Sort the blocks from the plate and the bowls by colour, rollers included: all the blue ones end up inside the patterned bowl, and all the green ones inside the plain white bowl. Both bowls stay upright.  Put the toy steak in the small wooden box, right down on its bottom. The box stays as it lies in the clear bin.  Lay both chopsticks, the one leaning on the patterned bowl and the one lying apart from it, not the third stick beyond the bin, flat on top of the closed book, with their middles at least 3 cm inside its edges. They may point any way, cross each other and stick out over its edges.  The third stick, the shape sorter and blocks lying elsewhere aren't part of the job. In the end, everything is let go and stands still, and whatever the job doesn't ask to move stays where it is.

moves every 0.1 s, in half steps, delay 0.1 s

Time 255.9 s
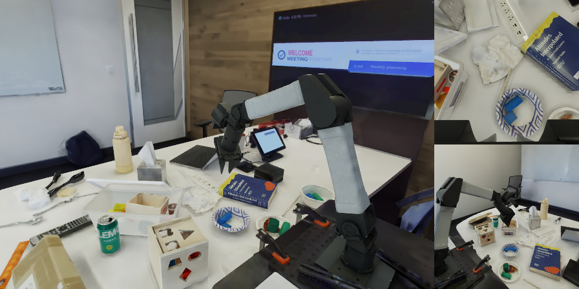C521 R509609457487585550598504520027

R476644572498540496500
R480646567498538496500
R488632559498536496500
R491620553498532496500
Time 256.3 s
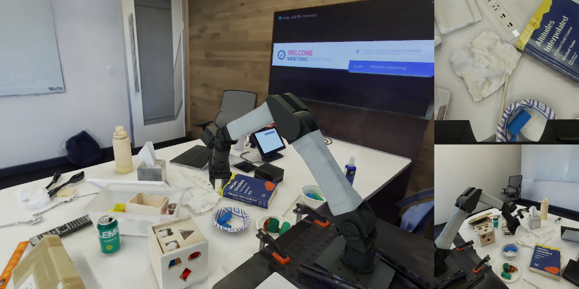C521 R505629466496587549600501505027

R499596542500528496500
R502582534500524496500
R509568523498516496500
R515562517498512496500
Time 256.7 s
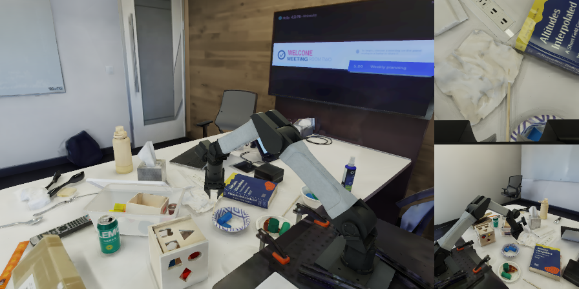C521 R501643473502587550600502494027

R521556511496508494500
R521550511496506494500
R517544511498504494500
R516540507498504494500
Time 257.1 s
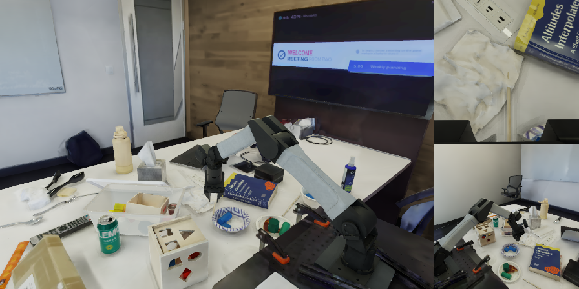C521 R502648476503587550600502491027

R516534501498504494500
R518532499496504494500
R518530499496504494500
R518530499496502494500
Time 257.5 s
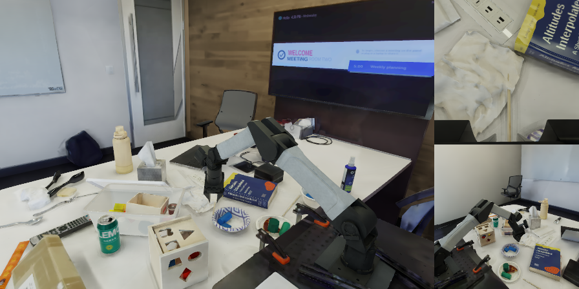C521 R502649477503587550600502491027

R520530497496502494500
R520532493496502494500
R518528493496502494500
R514520493
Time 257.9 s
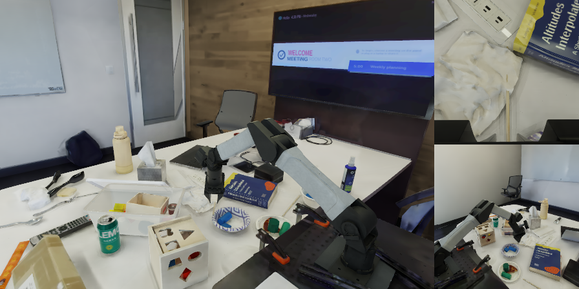C521 R503651477504587549600501490027

R508512496
R504504496
R504502496
R504502496
R502502496
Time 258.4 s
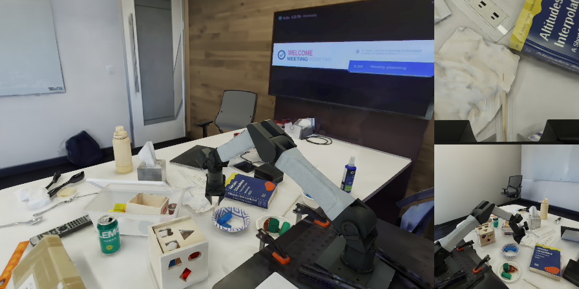C521 R504652477506587549599499490027

hold
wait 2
R498506504
R497514510
R497524516
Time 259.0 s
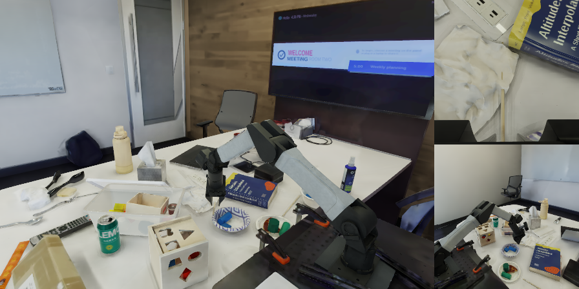C521 R504653476506587548599499490027

R495530522
R497526524
R496518526
R493510524
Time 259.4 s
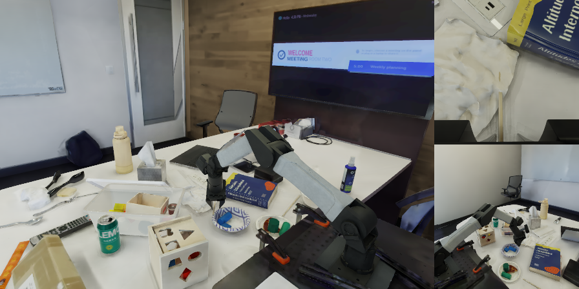C521 R505659478507588547599498489027

R489506525504496504500
R489500519502496504500
R489498515502496504500
R489494513502496504500
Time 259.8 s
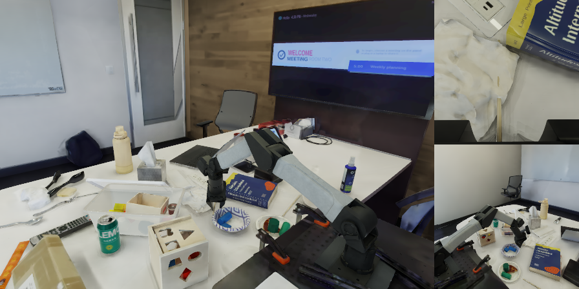C521 R505661479507588547599498489027

R489492511
R489492511
R489492511
R491494509502498504480
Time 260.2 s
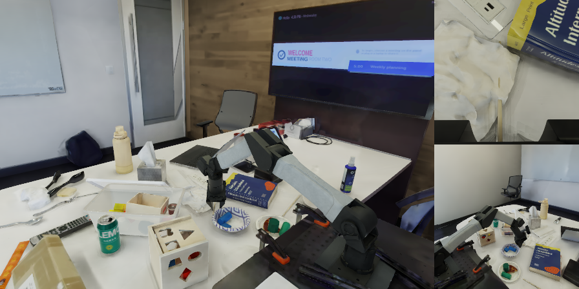C521 R505661480507588548599498490027

R494498504500498504480
R498502500500500502492
hold
hold
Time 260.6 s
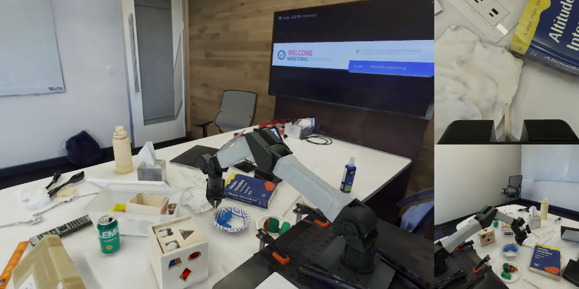C521 R504660481505587549600500490005

R500502496
hold
R500502498500500500495
R500500498500500500495
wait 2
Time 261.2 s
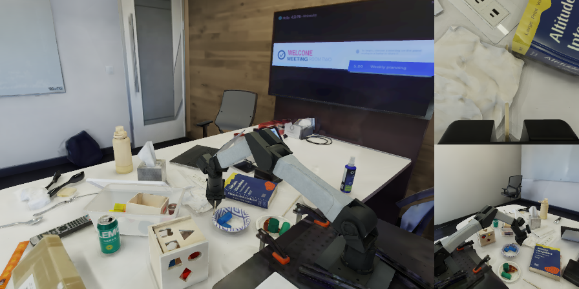C521 R504660481505587549600500490004

R502496496
R502492496
R502490498
R502490496
R502490496
R502490496
R502490496
R502490496
R502490496
R502490496
R502490496
R502490498
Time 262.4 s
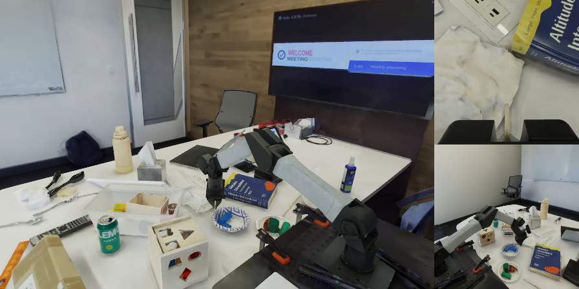C521 R504660481505587549600500490004

R502492498
R502492500
R500492500
R498492502
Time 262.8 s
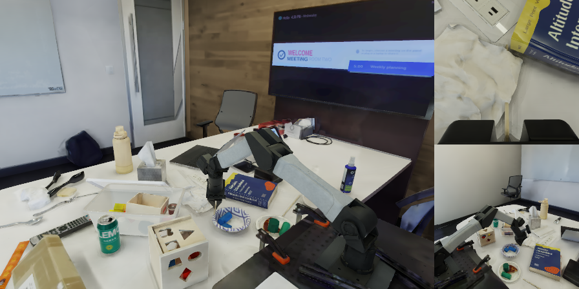C521 R504660481505587548600500490004

R498492502
R496492504
R496494506
R494494506
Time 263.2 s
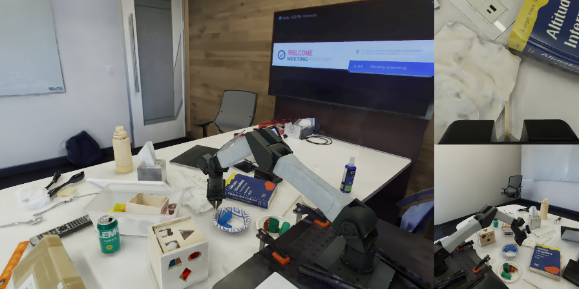C521 R505660480506588548600499490004

R494494506
R494494506
R496494508
R496494506
R494494506
R496496506
R496498506
R496498504
R496498504
R494494496498502502496
R491490487494506502496
R486480469488512503496
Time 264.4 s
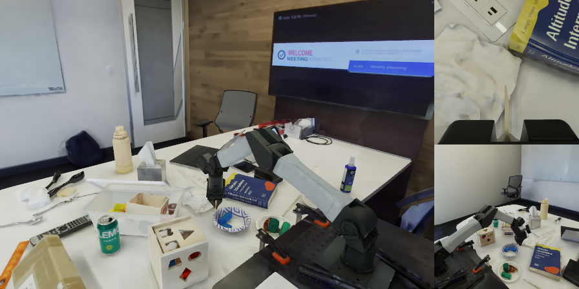C521 R504659480506588548599499490004

R485472455480516503496
R482466435476516503496
R481462417474514502496
R482460401476510501496
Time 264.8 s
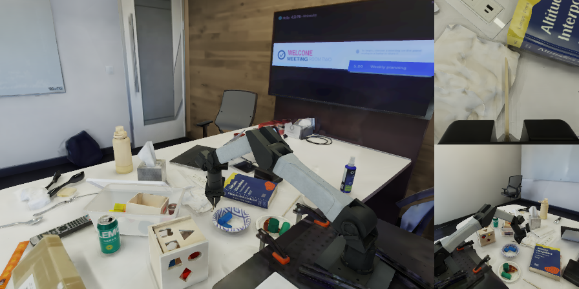C521 R502655477506590543599501483004

R485462391476508499496
R493464392478504497496
R496466404480504497496
R514466437484502497496
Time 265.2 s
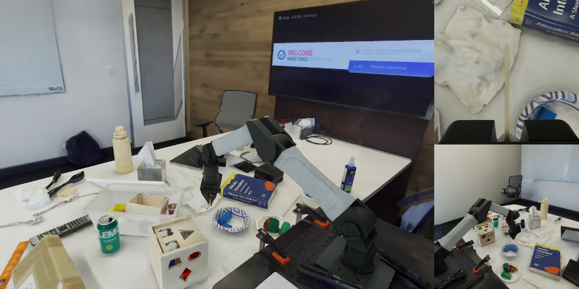C521 R498645464505593537598502481004

R528464466488500499496
R556466505492492500496
R580470531496484502496
R610474565502476504496
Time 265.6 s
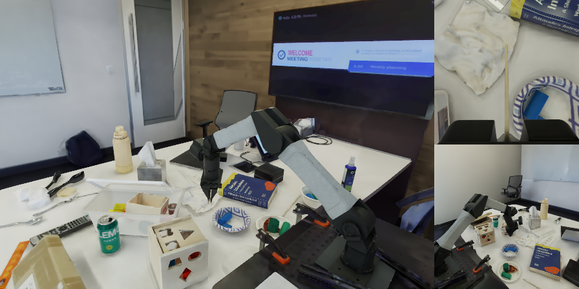C521 R500637460503594534599503483004

R622478589508470506496
R618492601516464505496
R609506604520460505496
R598530602522460503496
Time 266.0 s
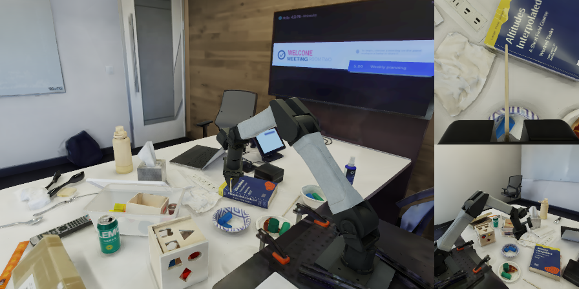C521 R523632477496591540600507493004

R594546600524460501496
R592560601528458498496
R594576598530458494496
R585590583523464491496
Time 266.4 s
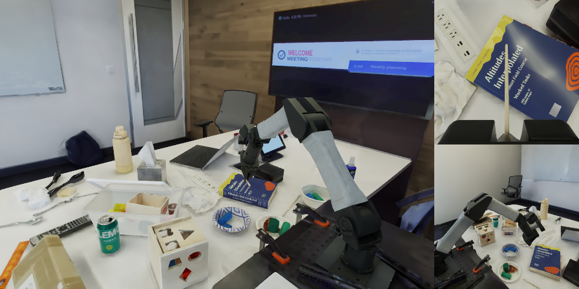C521 R538632493489585552599508507004

R576596565515472489496
R557590545509476489496
R544572537507478492496
R524562529508484494496
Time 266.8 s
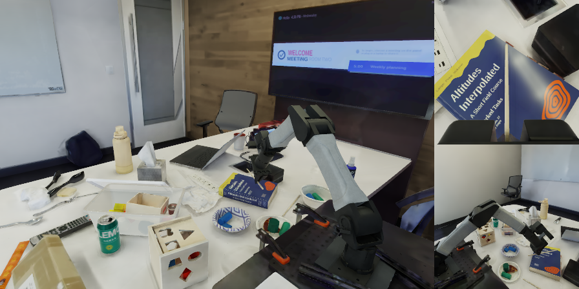C521 R551641504487580559598503518004

R513558523506488498496
R505562510500492498496
R502570500496494498496
R504568494494496498496
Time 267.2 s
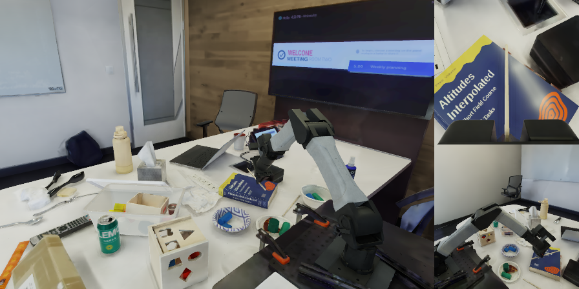C521 R553644508485576563597501523004

R505566490494498498496
R505558490494498498496
R505552490494498498496
R505552488492498498523
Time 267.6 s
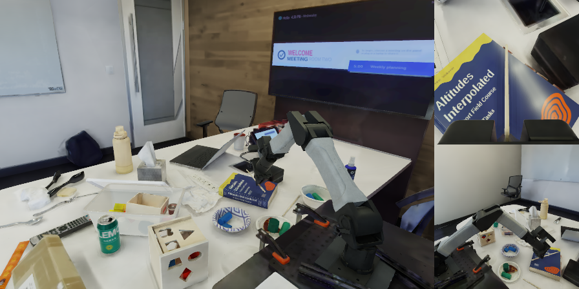C521 R553645509485576563597500523004

R507554486490498499523
R507554484490498499520
R507554486490498499500
R507548484492498498500
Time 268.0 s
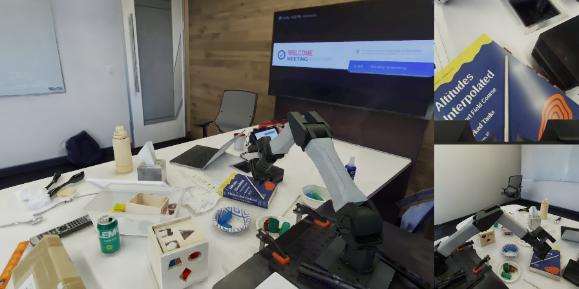C521 R553647509484576563597501524027

R505532490494500498500
R502508498
hold
hold
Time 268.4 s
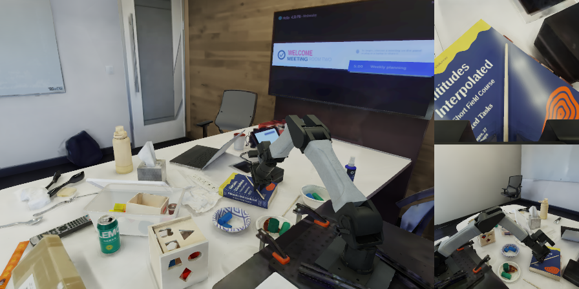C521 R553652507485578560597501524027

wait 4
R502492498
R502482498
R504464498
R506444496
R529432490498516500500
R555420485498534502500
R593416478500558504515
R625424472502578504515
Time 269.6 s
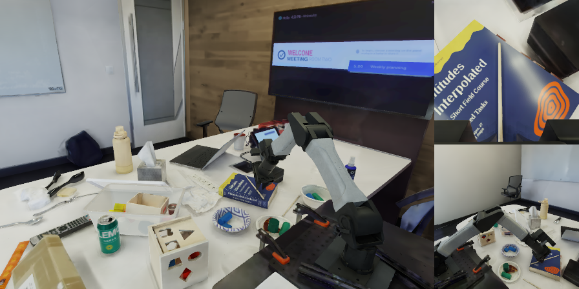C521 R557648506489579560599501517030

R644460465502592504508
R650494463504598504500
R627522472510594503500
R601532484516586503500
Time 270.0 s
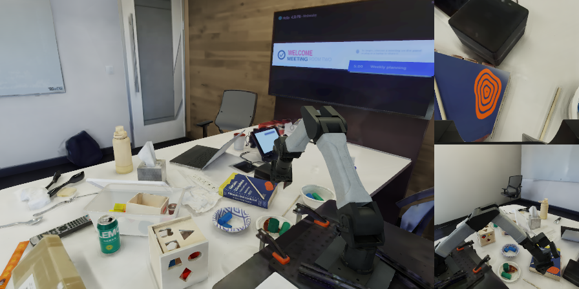C521 R579646500514580558597501475042

R566532500520570501500
R546542501518558501500
R525546488508538502500
R515540483502524500500
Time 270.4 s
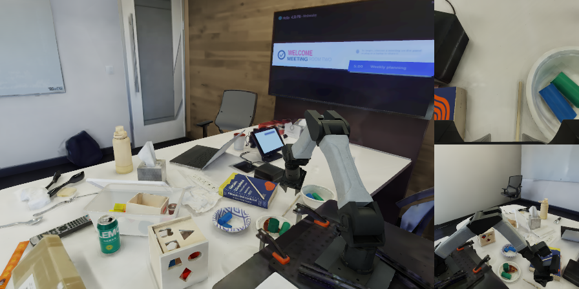C521 R591653499533577555583504445042

R505526486500514500500
R501516490500510500500
R500512492500506500500
R498510492
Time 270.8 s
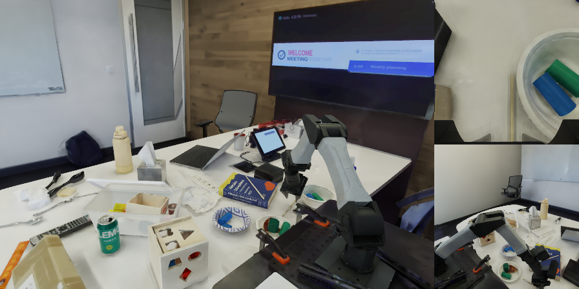C521 R592658497536578551580503440042

R498504496
hold
R498496498
R498496498
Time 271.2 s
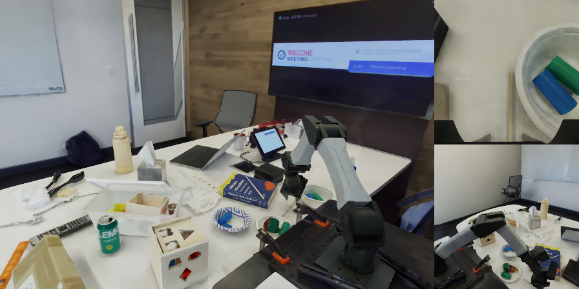C521 R592659497536578551580502440042

R498496498
R498498496
R500498496
R500498496
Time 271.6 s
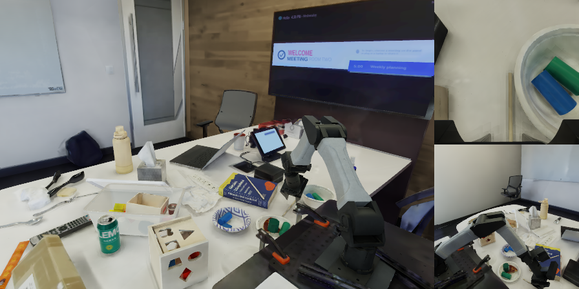C521 R593660497537578551579503438042

R500494500
R500494502
R500494502
R500494502
R498494502
R498492504
R498492504
R500492504
R500492504
R500492504
R500492504
R500494504
R500494504
R498494504
R498494504
R500496502
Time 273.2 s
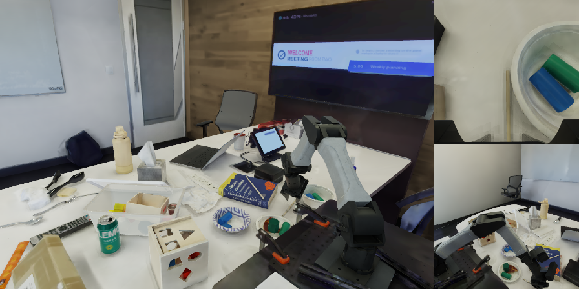C521 R593660496537578550578503438042

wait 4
R496504500
R492506500
R490508501498500500500
R488508501
R488508501
R490508501
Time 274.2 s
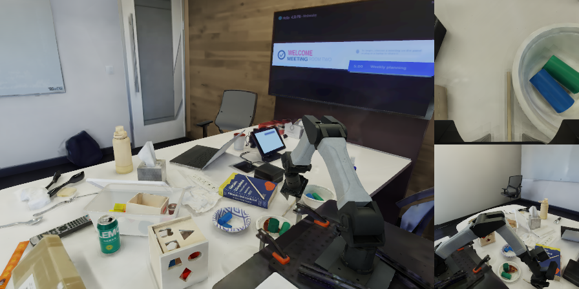C521 R592659496537578551579503438042

R494514498496500498500
R496520494
R496522492494500498500
R497530486492500498500
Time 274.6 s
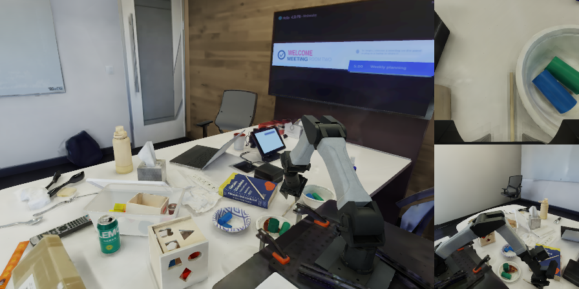C521 R592659497537577551579503438042

R497534484490500501500
R499536482490500501500
R499540480488500499500
R499548476488500499500
R498548474488500499500
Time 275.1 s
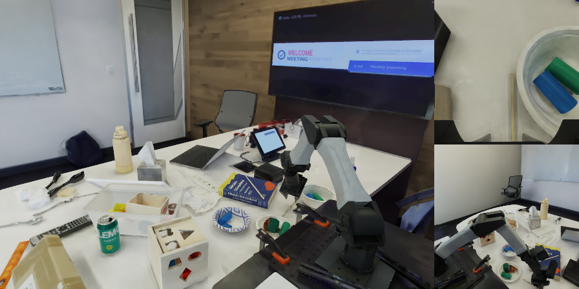C521 R592659497537577551579503438042

R498552470486500499500
R498554470486500499500
R498552470486500499500
R498554470486500499500
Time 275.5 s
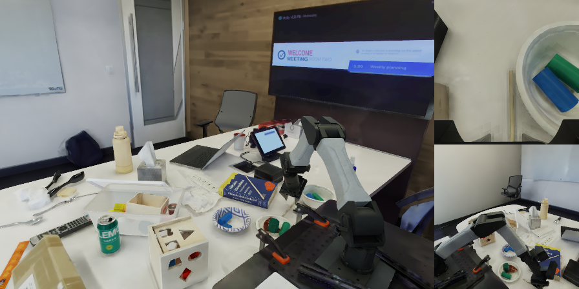C521 R592660496537578550579502438042

R498552470486500499500
R498550472486500499500
R498550470486500499500
R498554468486500499500
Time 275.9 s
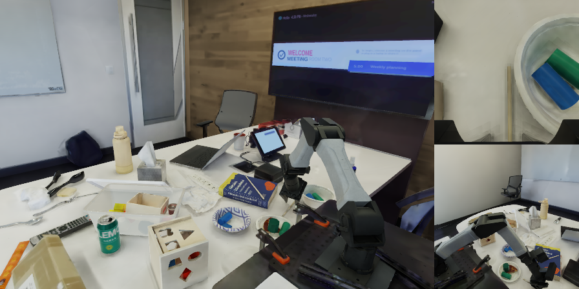C521 R592662495538579549579501438042

R498554468486500501500
R500558464484500501500
R500564462484500501500
R500500500500500500500
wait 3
R499512490496500500500
R499520482492500500500
R499520482492500500500
R499520482492500500500
R499518482492500500500
R499518482492500500500
R499518482492500500466
R499518484492500500466
R497518486494500502478
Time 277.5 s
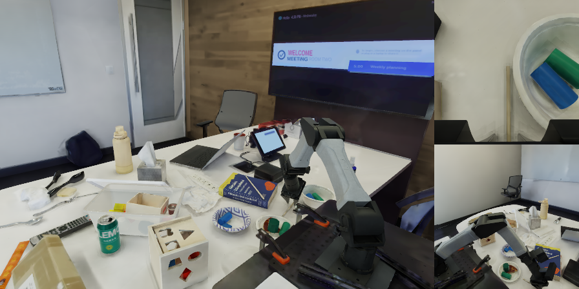C521 R592662495538579549578500438018

R497518486494500502500
R497518488
R497516488
R497516488
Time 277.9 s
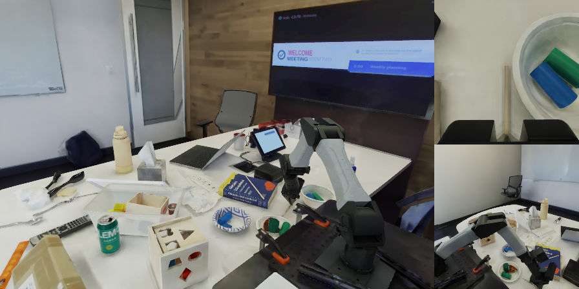C521 R592662495538579548578500438004

R497514490496500502496
R497514490
R499514490
R499512490
R498502496498500500500
R498490504500500500497
R498492502
R498492502
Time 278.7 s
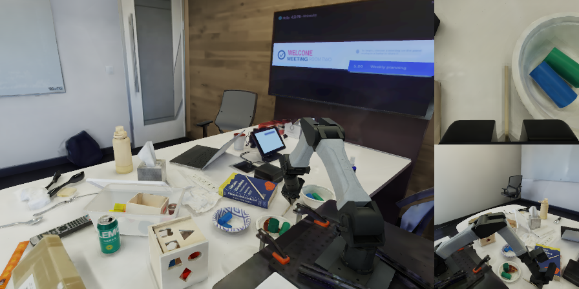C521 R592662495538579548578500437003

R498492504
R498492502
R498492502
R498492504
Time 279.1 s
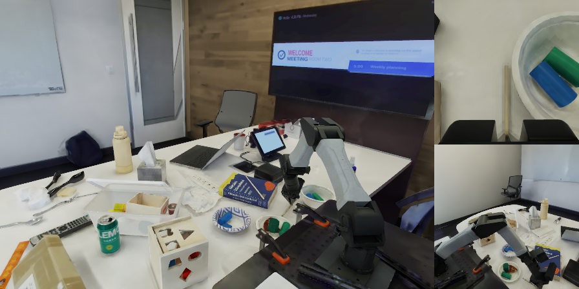C521 R592662495538579548578500437003

R498492504
R498492504
R498492504
R498494504
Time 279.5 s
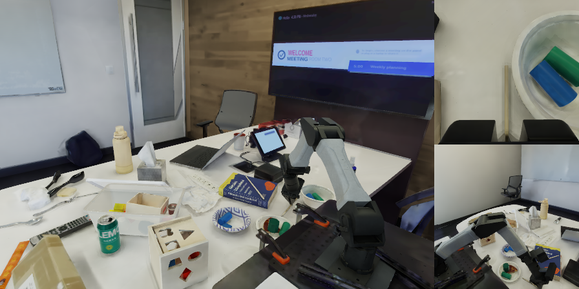C521 R592662494538580547578500438003

R498494504
R498494504
R500494504
R498494504
R498494504
R500494504
R500494504
R500494504
R498494504
R500494504
R500494504
R500494504
R500494504
R500494504
R500494504
R491494511
R483492517
R481472519
R483454523
R487430517504498500497
R487404517504496500497
